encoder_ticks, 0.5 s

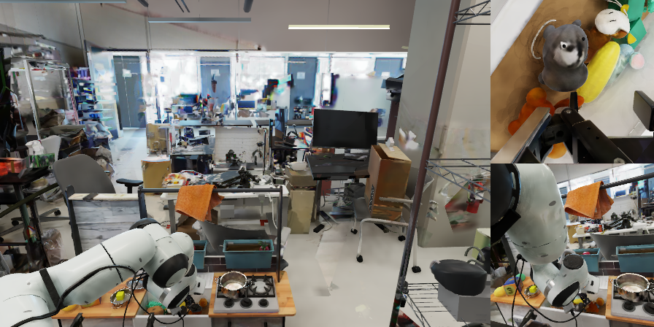R joints -44 78 26 -95 -11 187 15, 651 -150 85, 45 20 -87, 61 64 47, 60. Camera -423 -478 1099, 96 2 -28, 3 -100 0
1545,2936,2346,963,1925,4171,2224,60

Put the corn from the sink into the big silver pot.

1546,2971,2351,980,1921,4180,2216,47
